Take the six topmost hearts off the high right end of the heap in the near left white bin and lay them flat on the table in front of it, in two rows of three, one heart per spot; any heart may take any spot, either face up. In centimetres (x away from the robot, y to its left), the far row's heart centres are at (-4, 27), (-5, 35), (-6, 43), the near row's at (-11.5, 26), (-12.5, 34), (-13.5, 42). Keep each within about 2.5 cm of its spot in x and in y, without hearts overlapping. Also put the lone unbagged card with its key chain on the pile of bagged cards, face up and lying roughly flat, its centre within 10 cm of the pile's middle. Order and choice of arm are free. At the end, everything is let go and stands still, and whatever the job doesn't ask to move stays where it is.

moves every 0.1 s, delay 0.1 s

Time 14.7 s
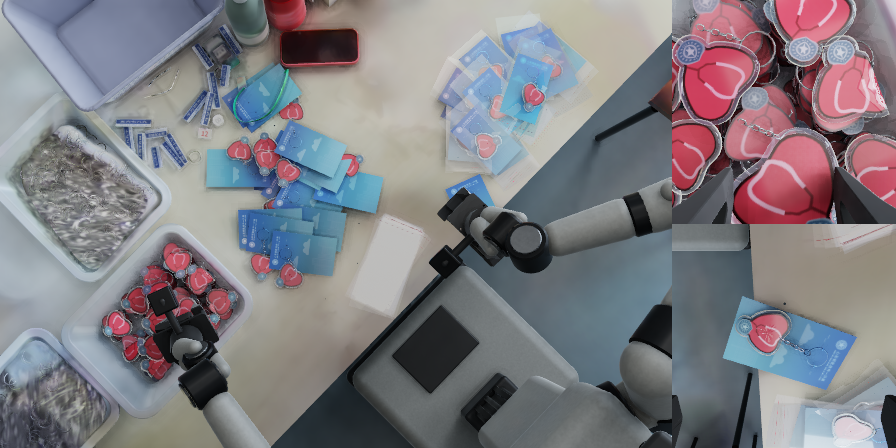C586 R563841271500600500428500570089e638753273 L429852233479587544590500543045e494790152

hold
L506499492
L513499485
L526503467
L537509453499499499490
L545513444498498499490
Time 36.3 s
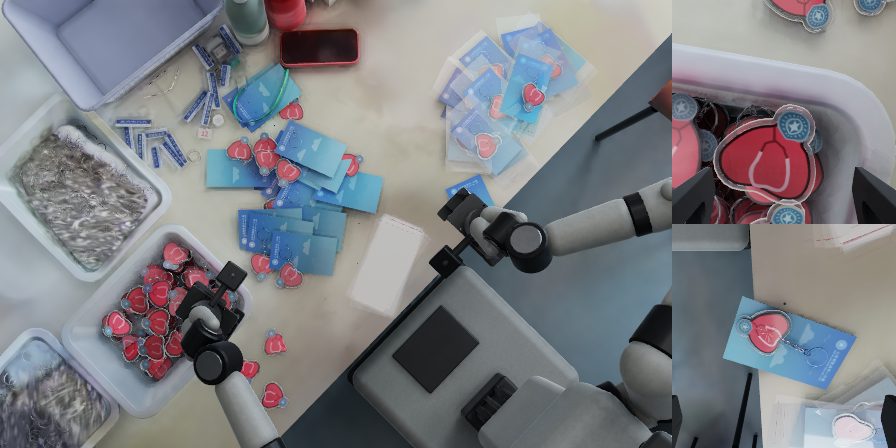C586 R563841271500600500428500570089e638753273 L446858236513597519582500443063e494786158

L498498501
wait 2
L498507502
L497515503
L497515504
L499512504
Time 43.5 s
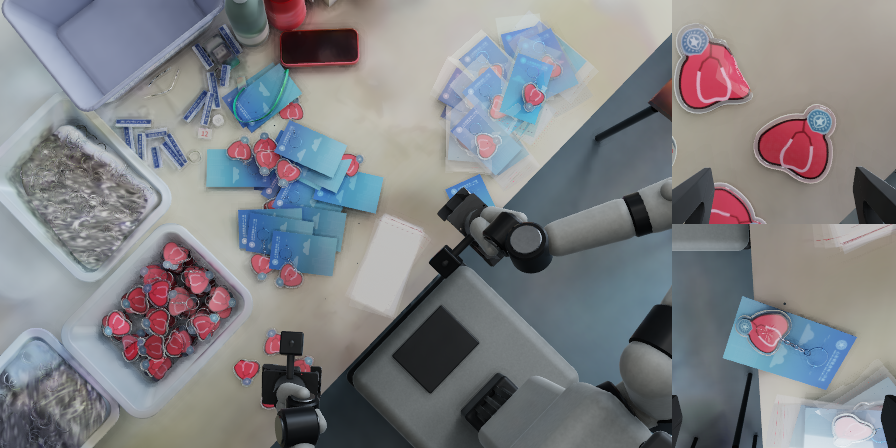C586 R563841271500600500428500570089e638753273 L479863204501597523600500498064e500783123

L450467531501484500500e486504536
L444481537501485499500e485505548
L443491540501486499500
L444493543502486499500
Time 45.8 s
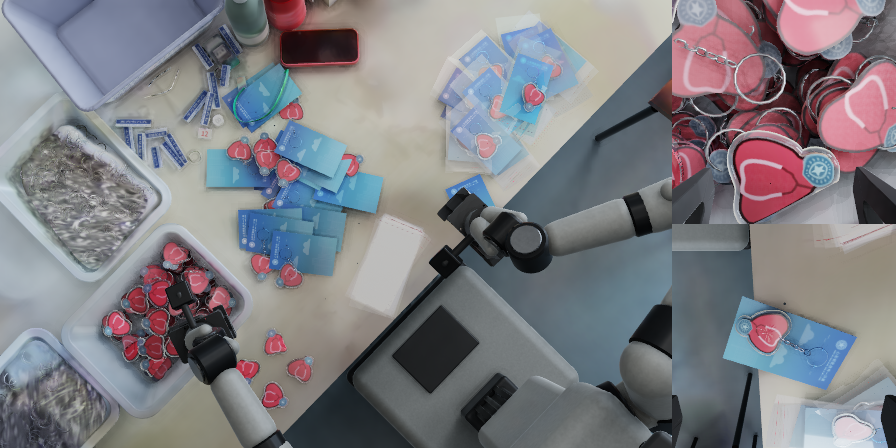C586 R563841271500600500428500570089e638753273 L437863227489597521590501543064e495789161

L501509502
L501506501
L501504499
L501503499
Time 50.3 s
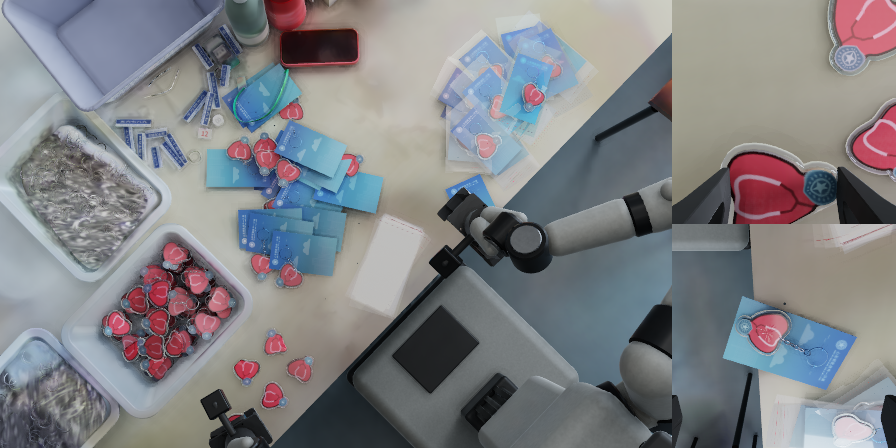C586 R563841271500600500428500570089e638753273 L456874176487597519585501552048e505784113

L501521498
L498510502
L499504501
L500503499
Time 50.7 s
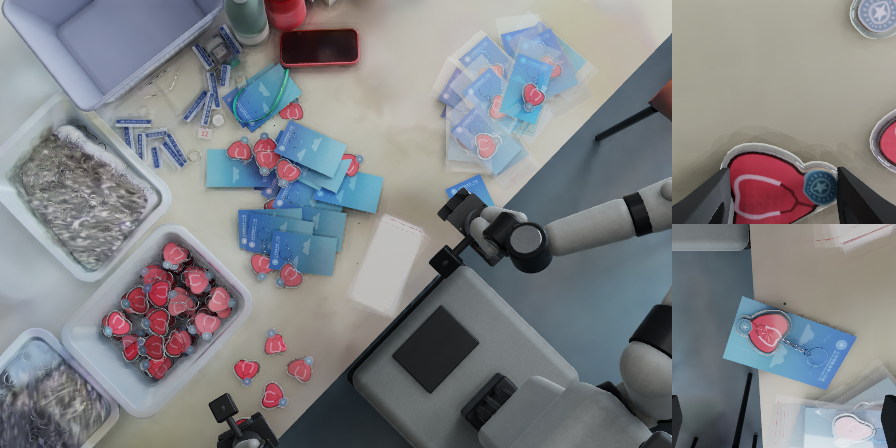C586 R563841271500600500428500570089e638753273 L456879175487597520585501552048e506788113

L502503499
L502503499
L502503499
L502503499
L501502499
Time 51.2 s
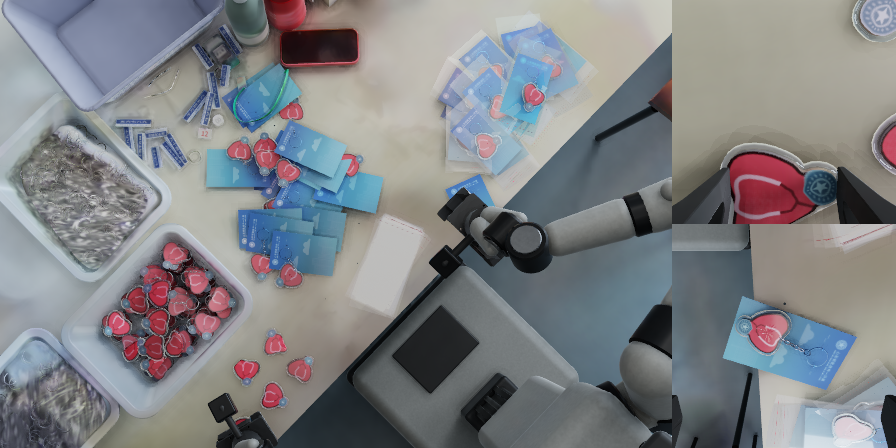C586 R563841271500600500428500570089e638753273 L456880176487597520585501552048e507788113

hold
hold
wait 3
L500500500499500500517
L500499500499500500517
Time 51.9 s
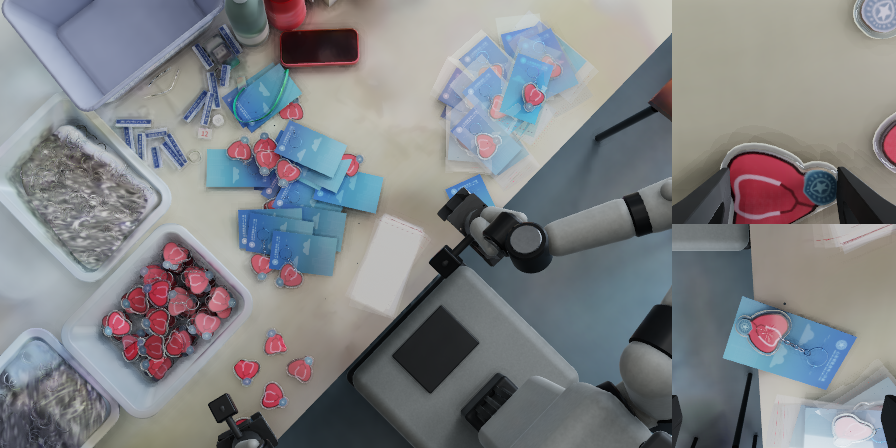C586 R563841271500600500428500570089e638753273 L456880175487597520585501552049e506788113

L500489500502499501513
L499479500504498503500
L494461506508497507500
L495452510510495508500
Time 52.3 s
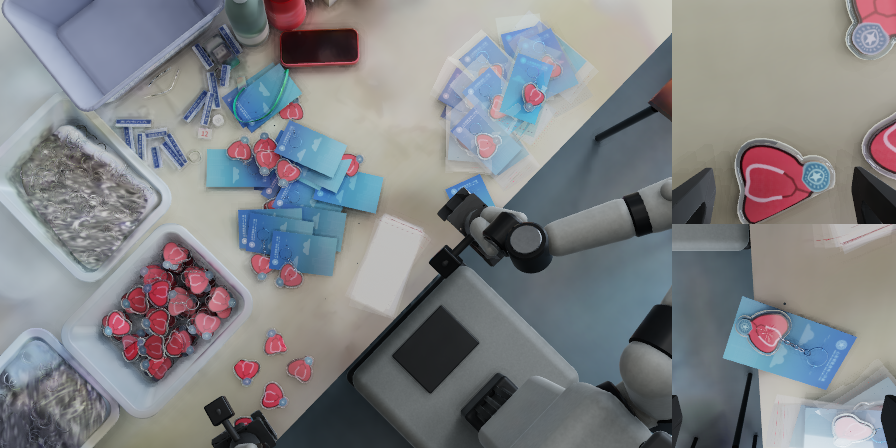C586 R563841271500600500428500570089e638753273 L454873177483595526584501554063e507785111

L495455522512492507500e524531489
L492464533512491505500e506520504
L478471549511492506500
L462466561510493509500
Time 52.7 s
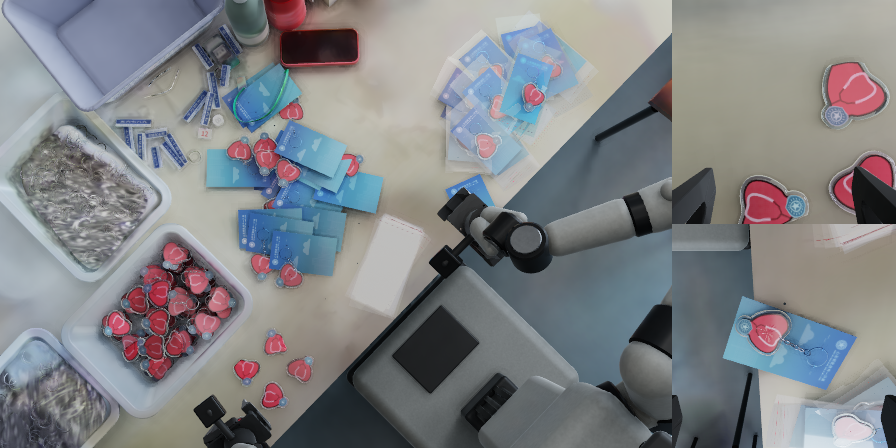C586 R563841271500600500428500570089e638753273 L450859187472589537578499562063e511792110

L455473562507493509500
L453476565507493509500e481524558
L457481569507493507500
L463489569506494505500
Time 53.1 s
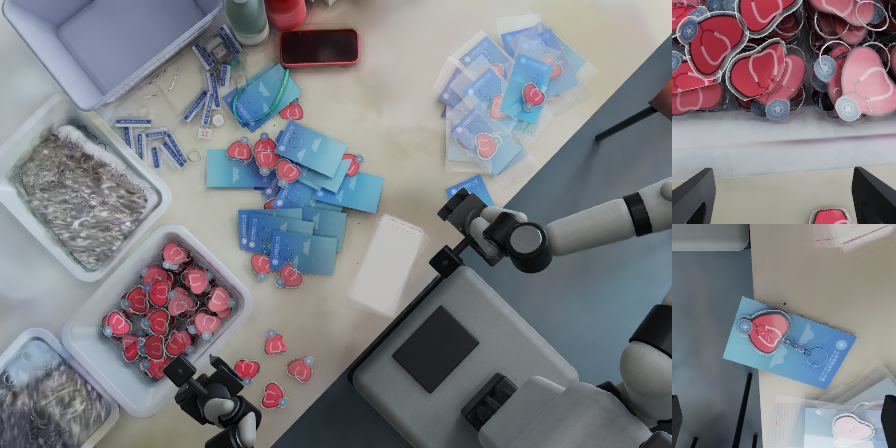C586 R563841271500600500428500570089e638753273 L434852209460582540572501570063e502795128

L467494568505494504500
L466491568505494504500
L472498557505497503500
L480507545504499503500e502496555
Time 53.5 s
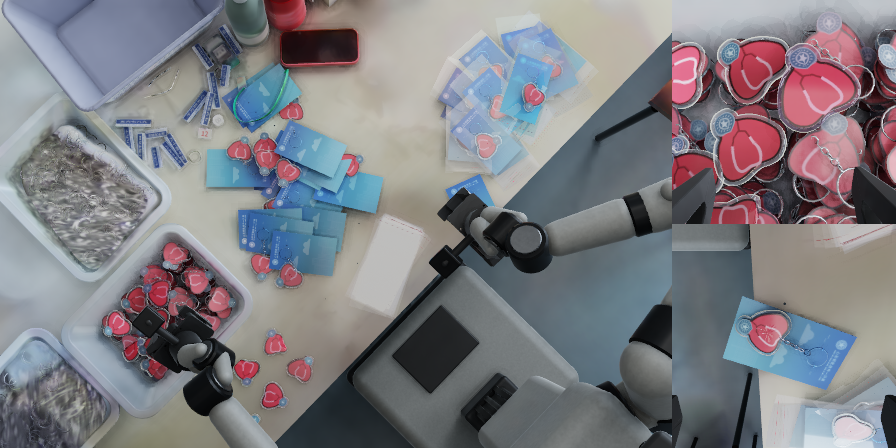C586 R563841271500600500428500570089e638753273 L419853232451578540564501576063e498798154

L490512523e505501534
L498514510
L501506506
L499501502
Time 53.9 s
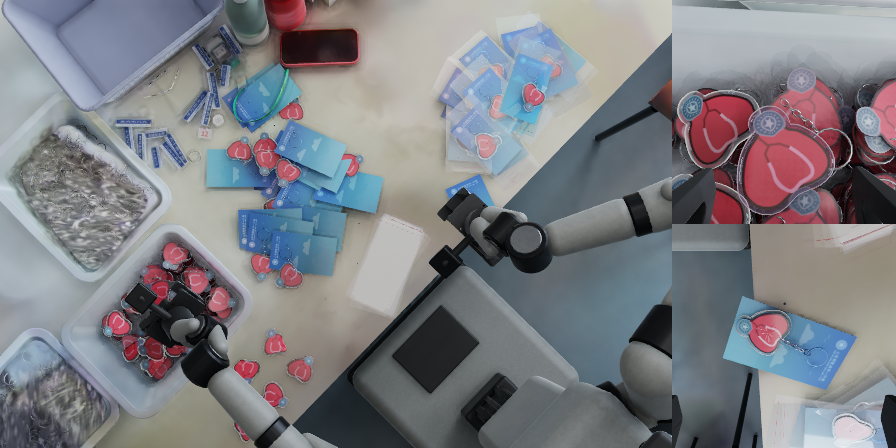C586 R563841271500600500428500570089e638753273 L415857240450576541564500577063e499798167

L499497502
L500497502
L500498502
hold
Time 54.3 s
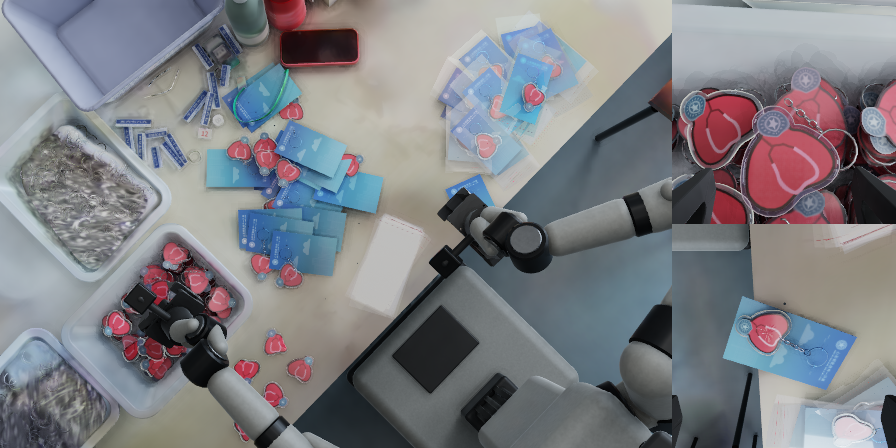C586 R563841271500600500428500570089e638753273 L415857240450576541564501577063e499797168

hold
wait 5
L498507503502500501500
L496513506503500503500
L498516504
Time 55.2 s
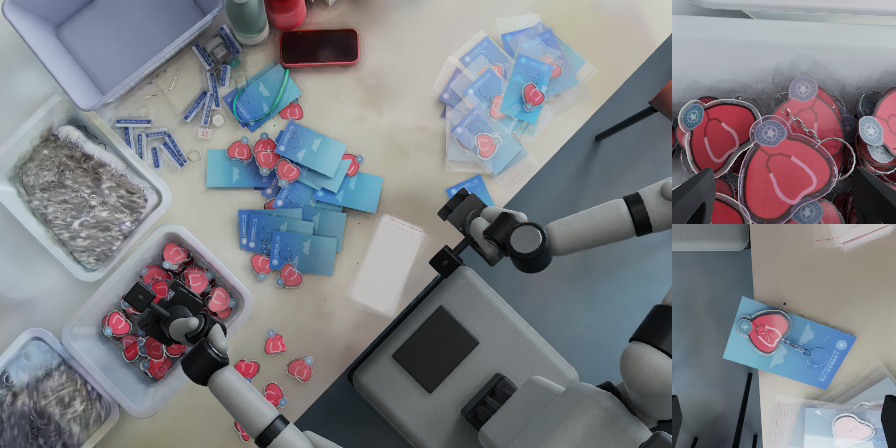C586 R563841271500600500428500570089e638753273 L414858242448574542564501577063e499797169

L499513502
L499511501
L498508500
L498503500
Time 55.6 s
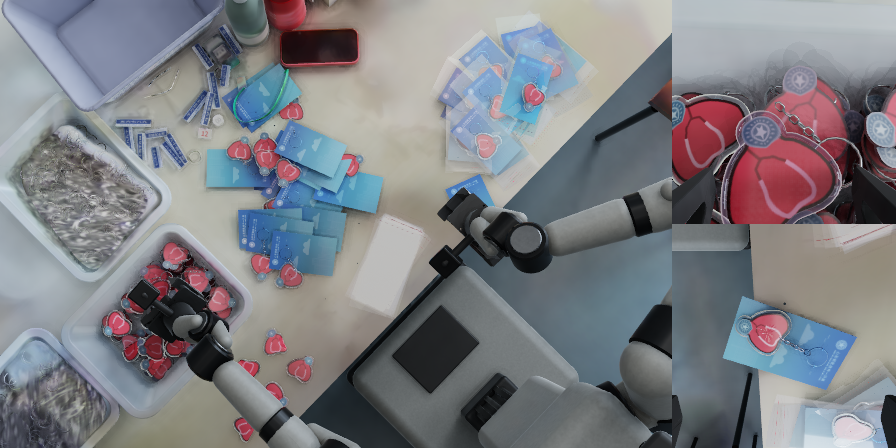C586 R563841271500600500428500570089e638753273 L414863243447573543564501577063e500798172

L499502499
L499502498
L500502498
L499502498
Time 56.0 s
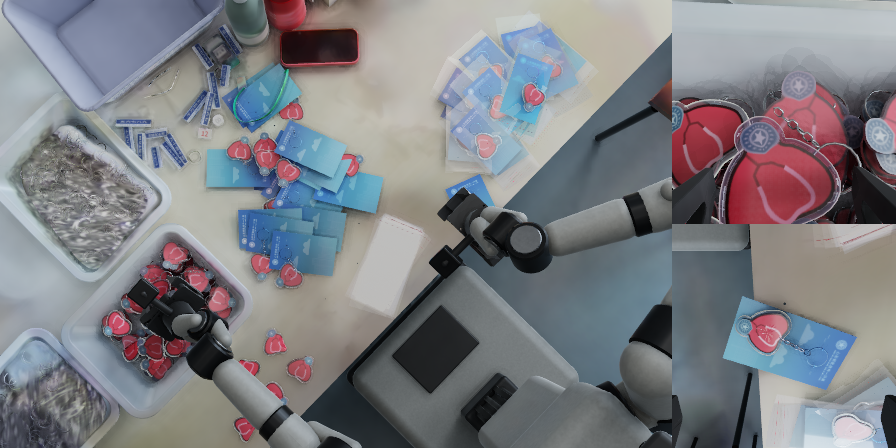C586 R563841271500600500428500570089e638753273 L414863243447573543564501577063e500797173

L499502498
L500502498
L500501498
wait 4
L501501500500500499476
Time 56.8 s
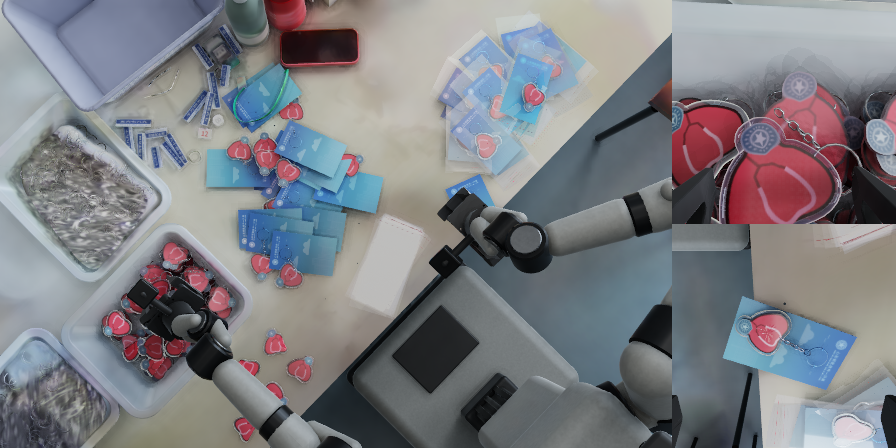C586 R563841271500600500428500570089e638753273 L414863243448573544564500577063e500797173

L501501500500500500476
L500500499500500500486
L500501499500500500492
L500497500500500500492
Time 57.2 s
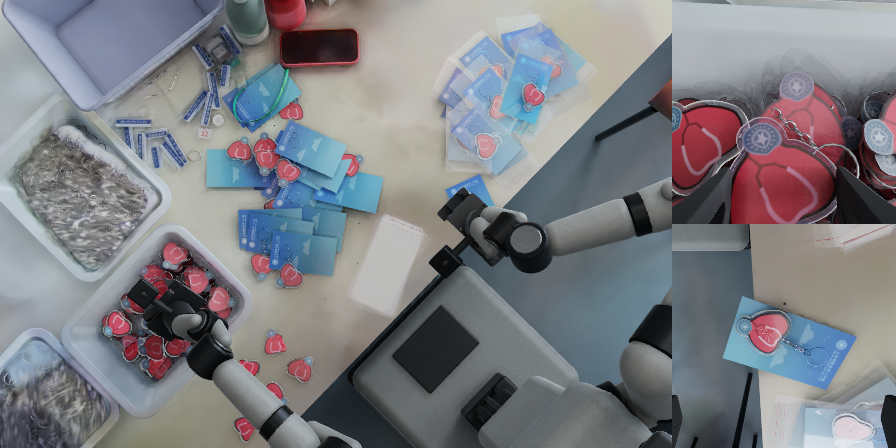C586 R563841271500600500428500570089e638753273 L414863243448573544564500577047e500797173

L500492500500500500492
L500478499
L498465499
L501469491
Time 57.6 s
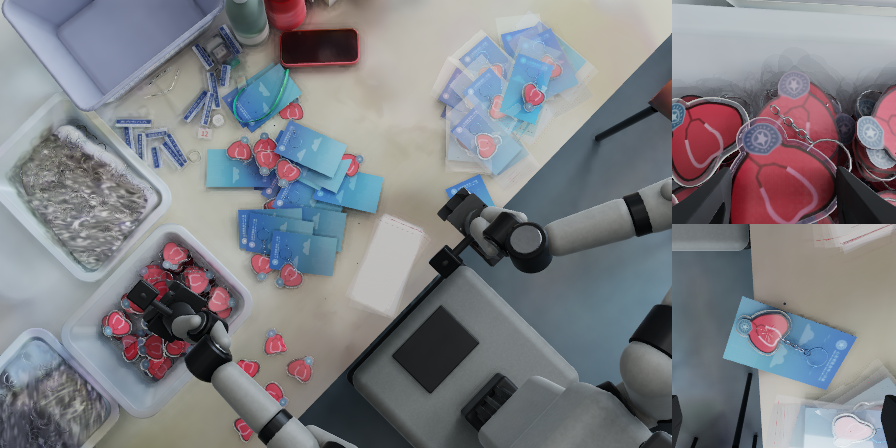C586 R563841271500600500428500570089e638753273 L415859243449574544564499577047e500798170

L504477483e502514475
L504493484e504514484
L502505490
L501503498
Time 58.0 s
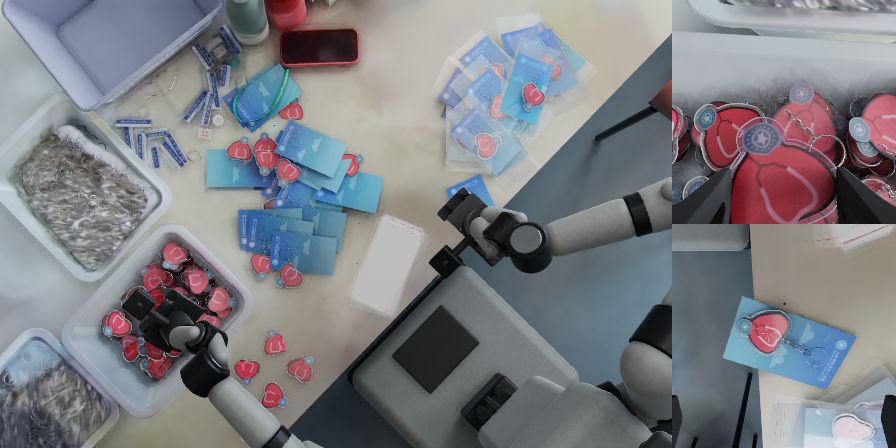C586 R563841271500600500428500570089e638753273 L416851239448573544564499577047e500801163

L499498501
L499497501
L499497501
L499497501
L499498501
L499498501
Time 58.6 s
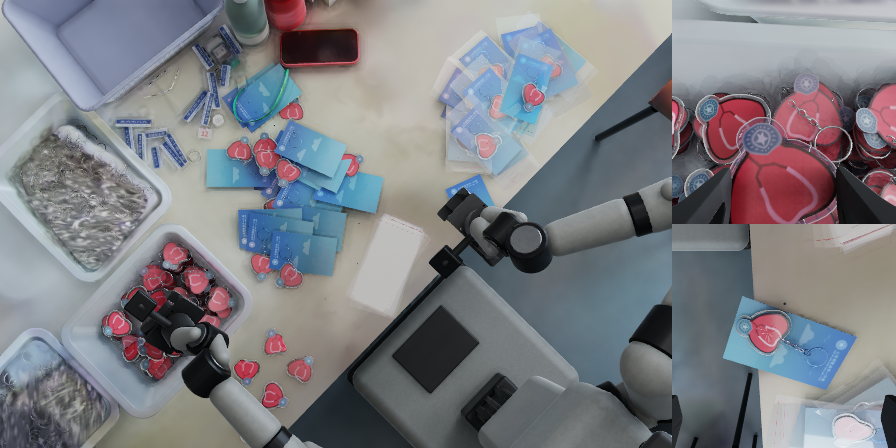C586 R563841271500600500428500570089e638753273 L416852238448573544564500577047e500801162

hold
hold
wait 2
L505501489
L511501479499501500490
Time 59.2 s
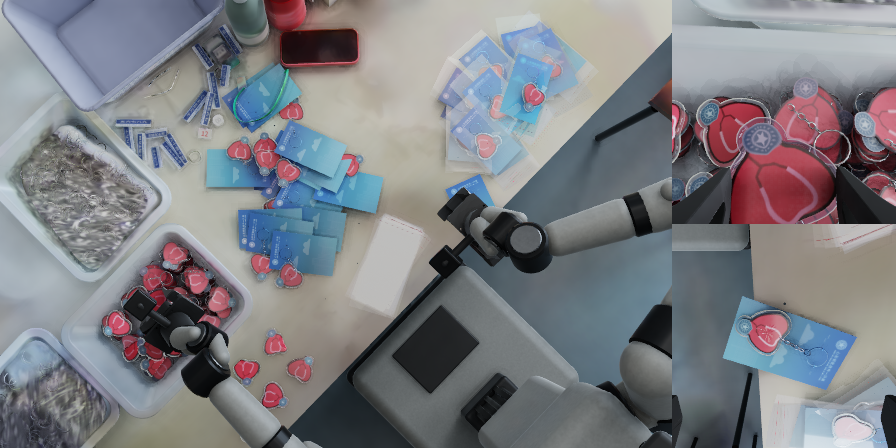C586 R563841271500600500428500570089e638753273 L416851238447573544564501577047e500802158

L521502458500502499490
L525505440499502499490
L529507430498503499490e530527435
L533510430498503499490e537526440
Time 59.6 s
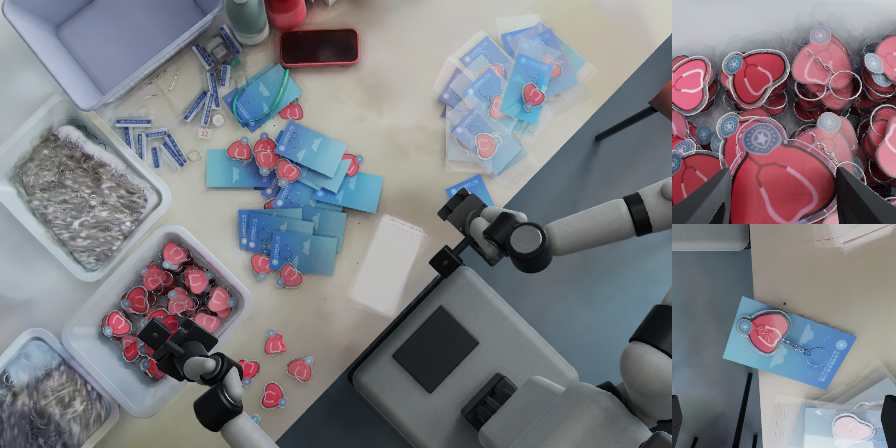C586 R563841271500600500428500570089e638753273 L424849219448573545567501575047e506808140

L538511435499504498490
L542515437499506497490
L535526442499505498490
L532540451499504498490e544507463
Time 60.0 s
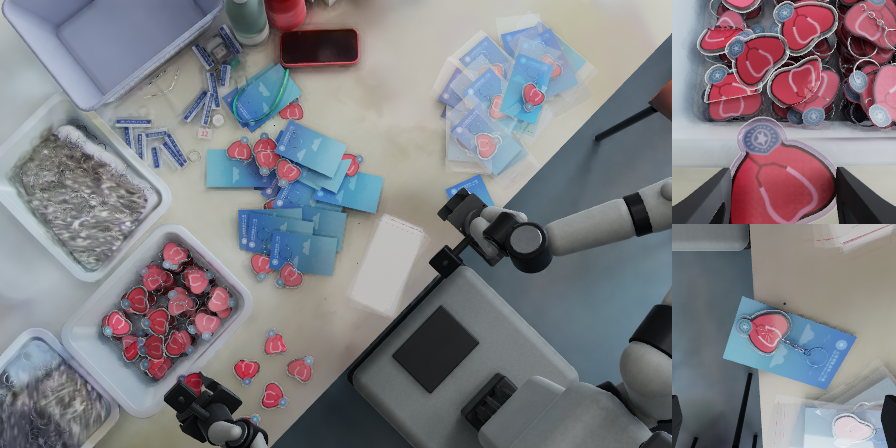C586 R563841271500600500428500570089e638753273 L434850197449572547569502572047e519813121

L526561474499504497490e531511484
L513568490
L505552501
L499532500
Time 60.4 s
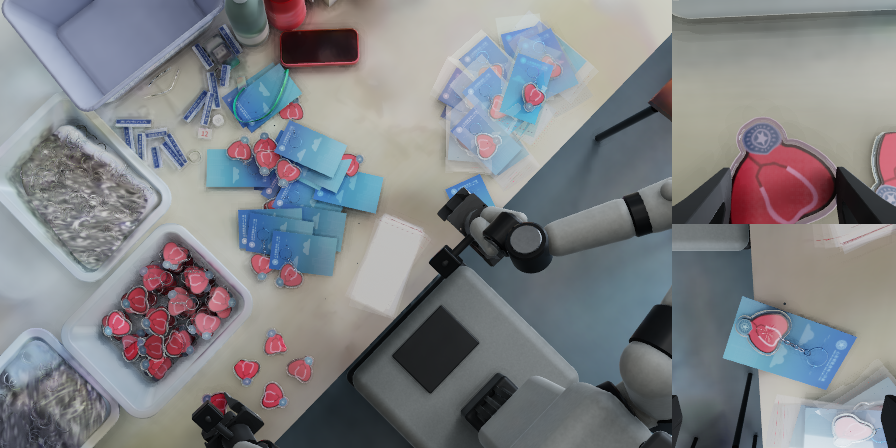C586 R563841271500600500428500570089e638753273 L443874187453575547572501570047e529816114

L495511503
L497505504
L500502503
hold
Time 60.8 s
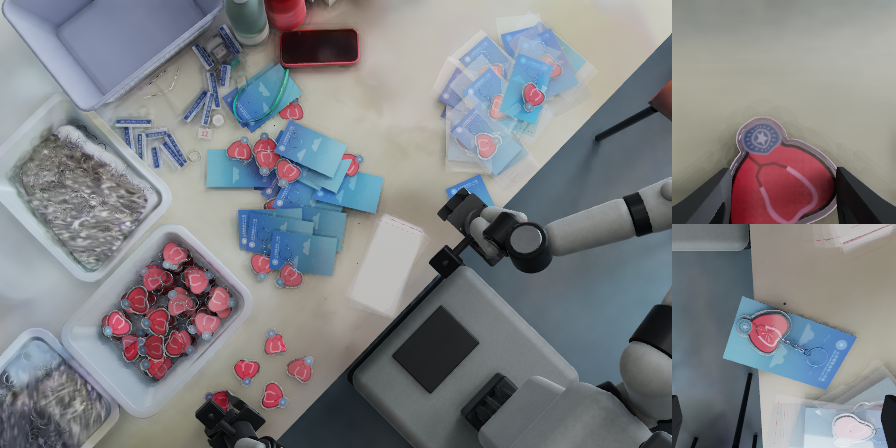C586 R563841271500600500428500570089e638753273 L442880187452574547572502570047e529817116

L500498502
L500498502
L500498502
L500499502
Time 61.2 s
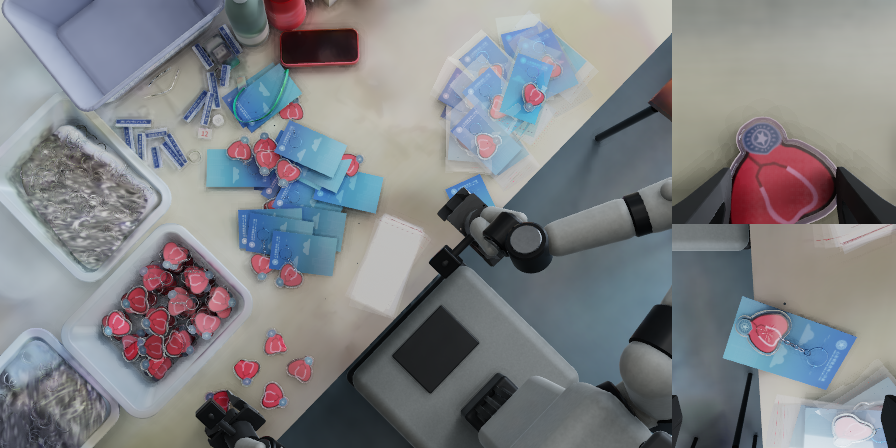C586 R563841271500600500428500570089e638753273 L442880187453574548572501570047e529817116

hold
hold
hold
L500499500500500500515
L500498500500500500515
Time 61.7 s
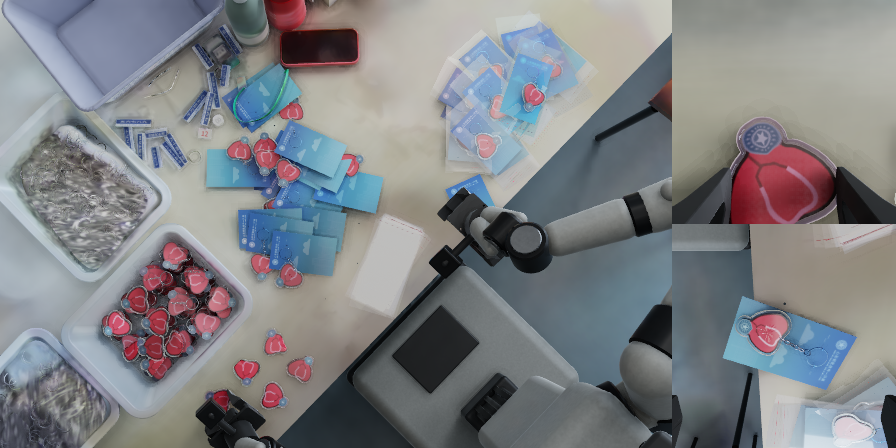C586 R563841271500600500428500570089e638753273 L442880187453574548572501569048e529817116

L500490500500500500511
L500481499
L504463497
L509453492
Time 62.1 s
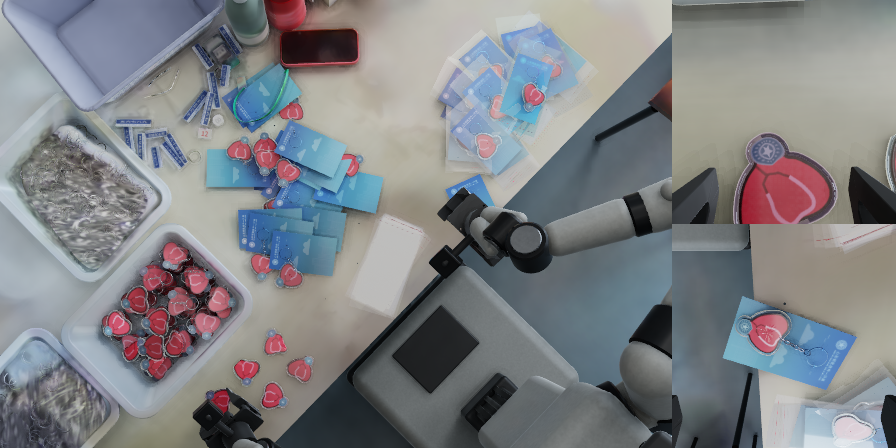C586 R563841271500600500428500570089e638753273 L442874187452573549572500569060e529817114

L515450484
L522455480
L523471482
L519483488
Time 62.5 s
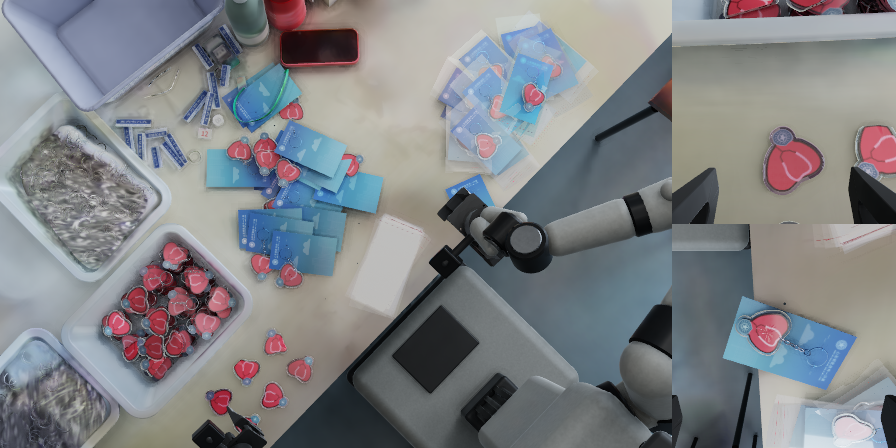C586 R563841271500600500428500570089e638753273 L445852181450572548572503570060e534815109

L513496495
L506500497
L504502500
L504502501
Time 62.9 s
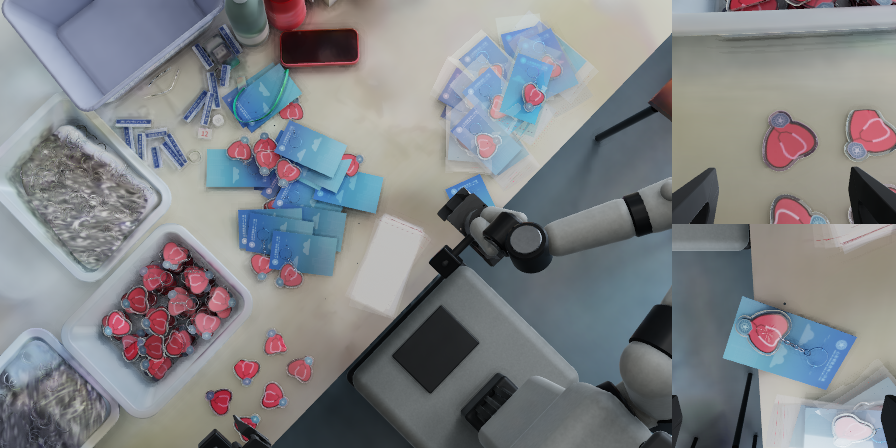C586 R563841271500600500428500570089e638753273 L449849179451573548572502570060e537814107

L503502501
L503502501
L502501500
L502501500
hold
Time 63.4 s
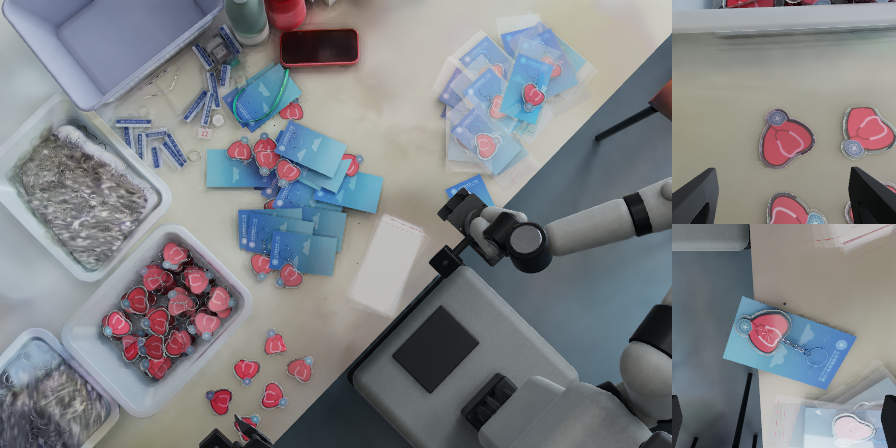C586 R563841271500600500428500570089e638753273 L449850179452573548572501569060e537815107

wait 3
R503503501501495500500
R505506502503490500500
R512514505504480497500
R516518508505474496500
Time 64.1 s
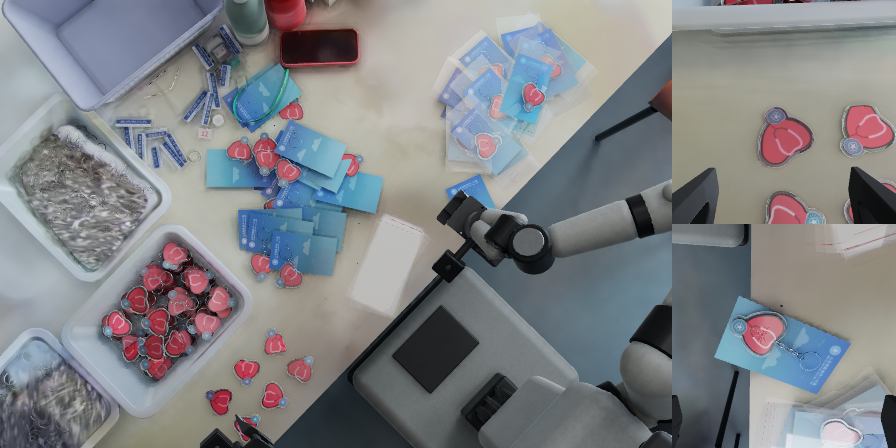C586 R563844271500600503418498557089e639752272 L449850179452573548572501569060e537815107

R519520512507471496500e505486492
R518521511507471497500e503488493
R513520514508470499500
R508520512508469500500
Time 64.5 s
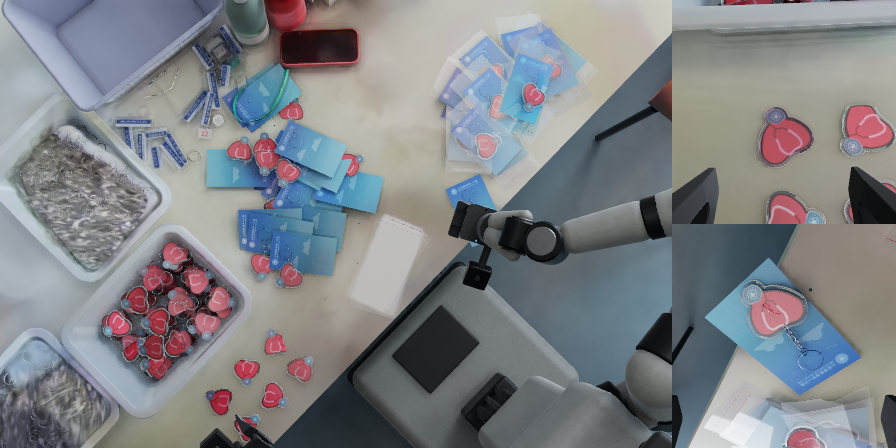C586 R570852274502599511403500524089e641749270 L449850179452573548572501569060e537815107

R513527508507469499500
R513530508507469500500
R509535509506471501500
R507541507505472501500
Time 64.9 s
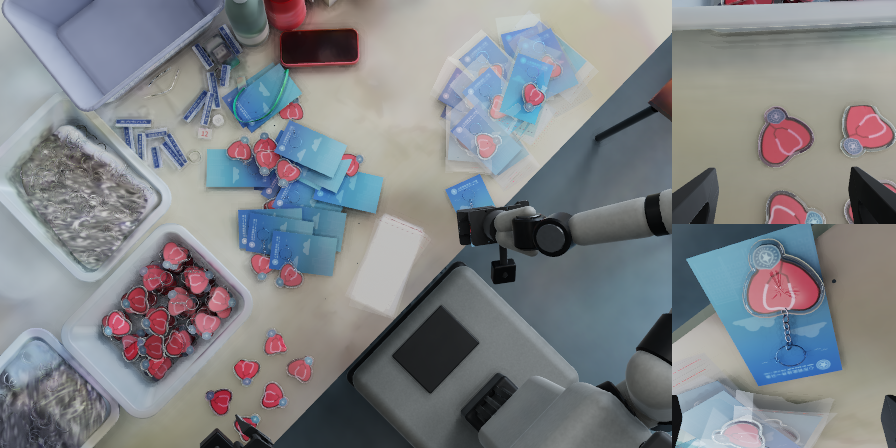C586 R573862279495597522402499480089e641750269 L449850179452573548572501569060e537815107

R503536505503481501500
R500528501500489500500
R497514499499495500500
R498506499
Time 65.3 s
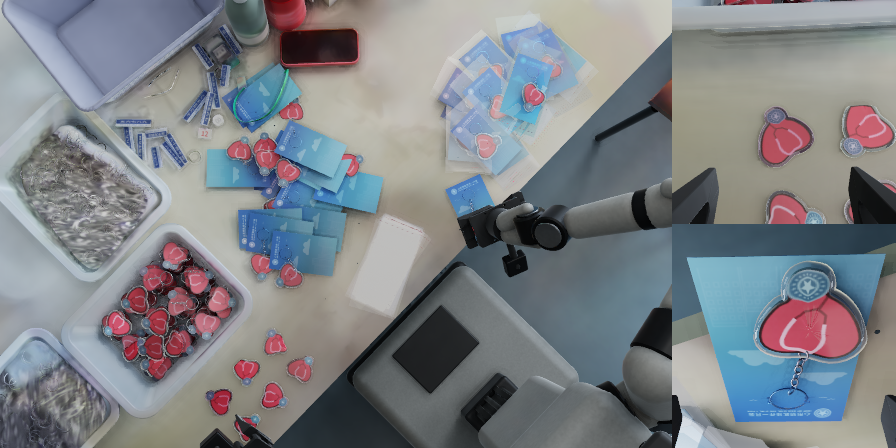C586 R575874281489597524409500459089e637756272 L449850179452573548572501569060e537815107

hold
R498500500
hold
R498500501
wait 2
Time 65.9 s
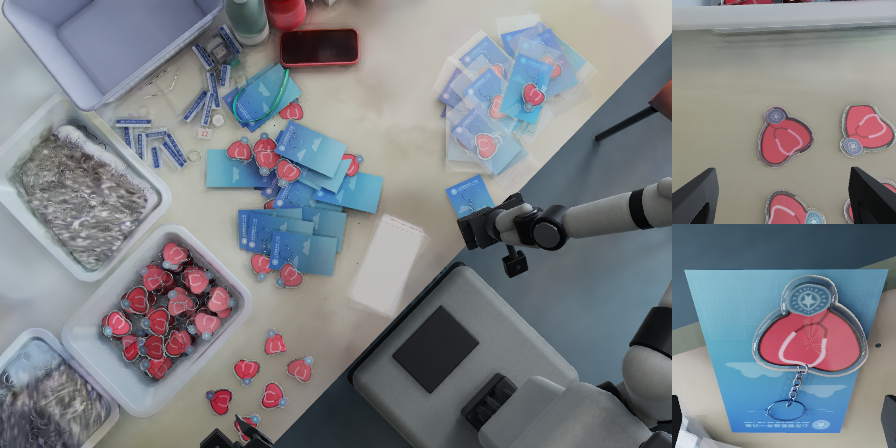C586 R575875281489597523409500458089e636757272 L450850179452573548572501569060e537815107

hold
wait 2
R499501501
R499503502
R498505502
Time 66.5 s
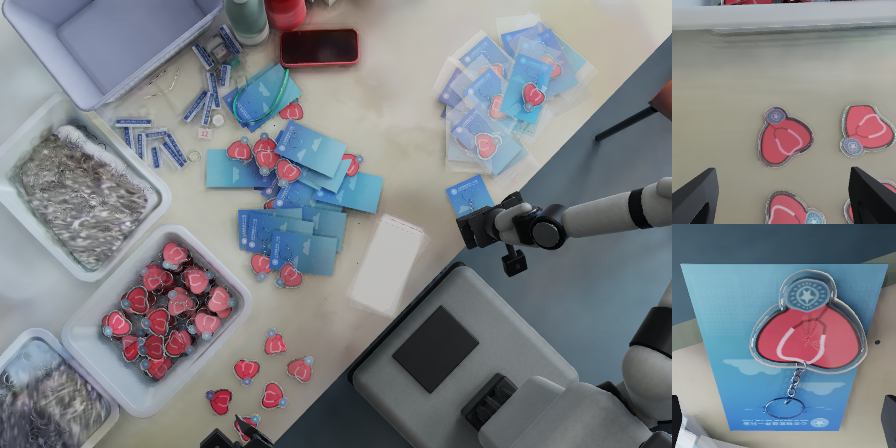C586 R575875281489597523409500458089e636757272 L450850179452573548572501569060e537815107

R499504501
R499503500
R499503501
R498504503
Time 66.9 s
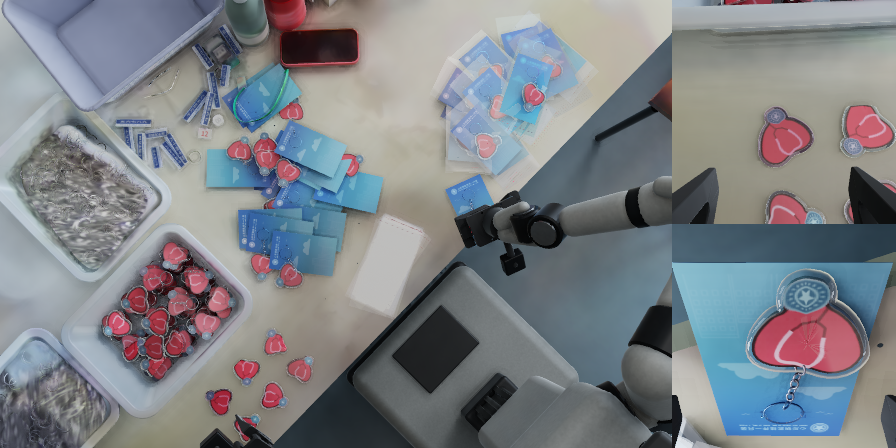C586 R574876282489597523409500458089e635758273 L450850179452573548572501569060e537815107

R498503501
R499504500
R500505500
R500505501
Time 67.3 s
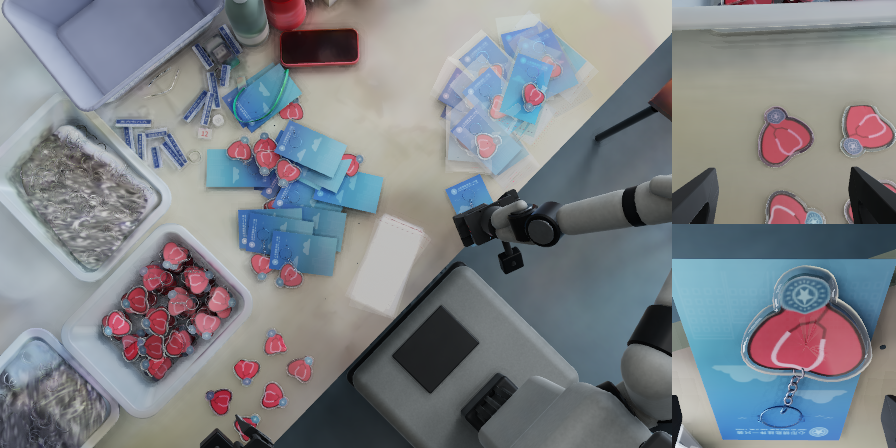C586 R574878283489597523409500457089e634759273 L450850179452573548572501569060e537815107

R499503501
R499503501
R499504502
R499506502
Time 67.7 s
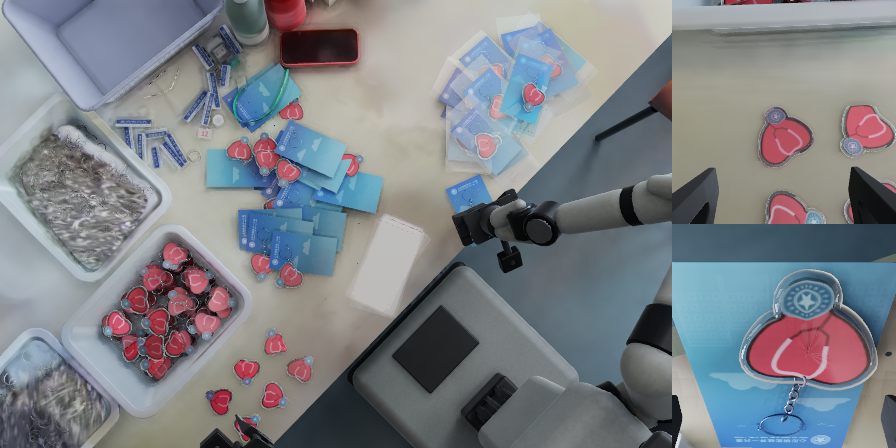C586 R573879283489597523409500458089e634761273 L450850179452573548572501569060e537815107

R499504501
R499503499
R500502499
R500503499
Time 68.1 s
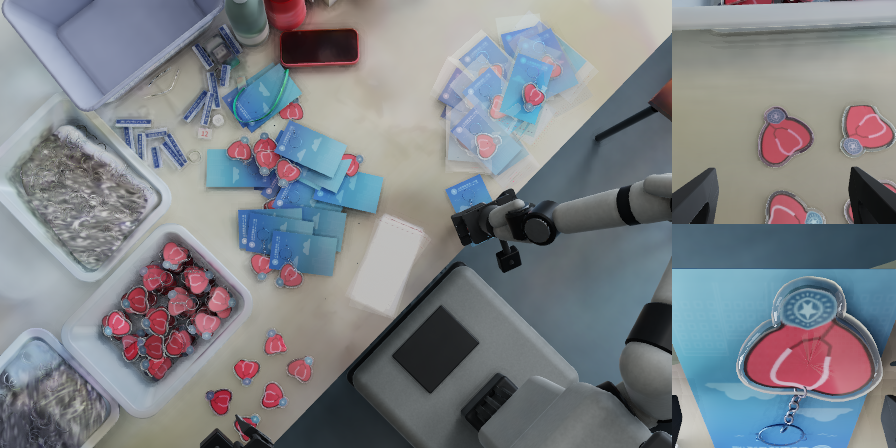C586 R573881283489597523410500457089e633762274 L450850179452573548572501569060e537815107

R501503500
R500504500
R500504500
R500504500
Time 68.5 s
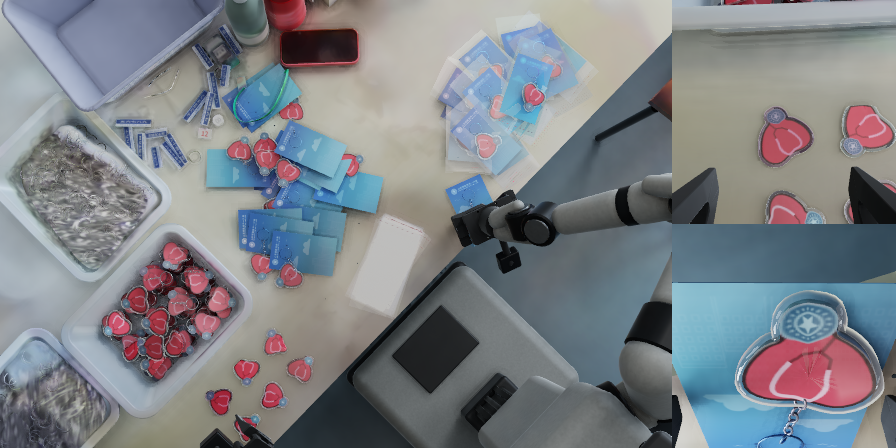C586 R573882283489597523410500457089e633763274 L450850179452573548572501569060e537815107

R500503500
R500500500
hold
R500499500
R501499499
R501498499
R502497501
R501497500
R502498500500500500485
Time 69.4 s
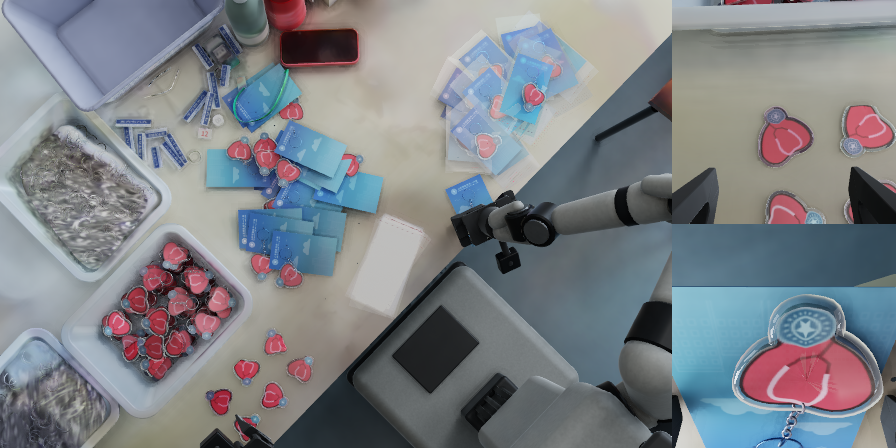C586 R573882283489597523410500457089e633763274 L450850179452573548572501569060e537815107

R502499500500500500485
R502499500500500500491
R502499500
R502499500
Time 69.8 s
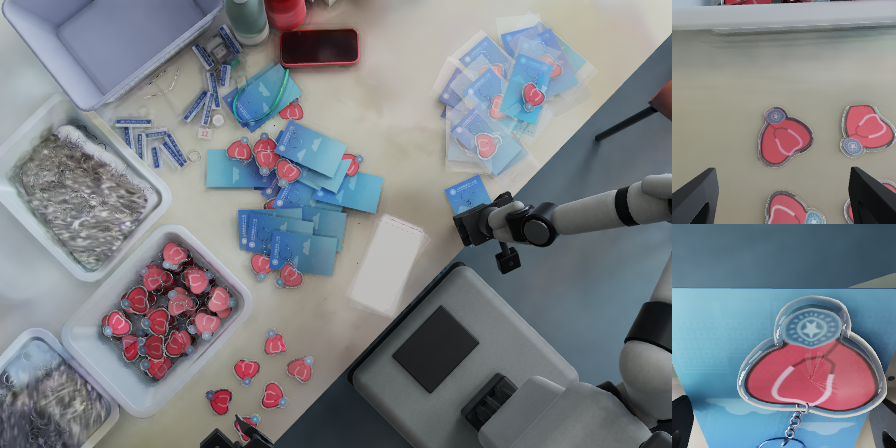C586 R573882283489597523410499457079e633763274 L450850179452573548572501569060e537815107

R502499500
R501500499500500500506
hold
R501495499
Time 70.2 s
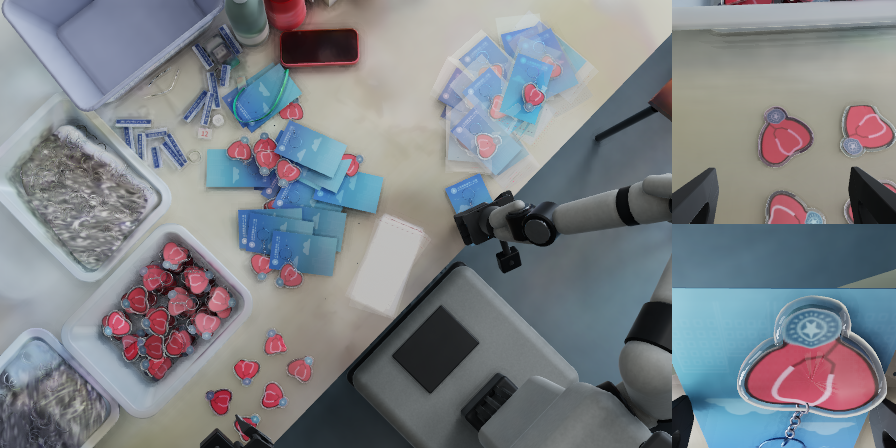C586 R573882283489597523410500457079e633762273 L450850179452573548572501569060e537815107

R500491499
R500475501
R501463501
R503466511
